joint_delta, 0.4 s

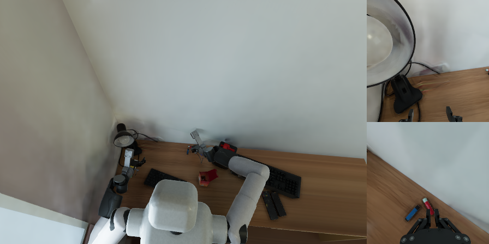R joints 84 31 -123 -79 102 12 -13, 558 -64 43, 52 36 -78, 58 -81 0, 8. L joints 31 30 -11 -128 -34 41 3, 401 293 127, 81 -10 -58, -13 -99 0, 70. Camera -89 -8 1362, 54 2 -84, 9 -100 3

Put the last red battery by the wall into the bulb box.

R495492497512498497508519
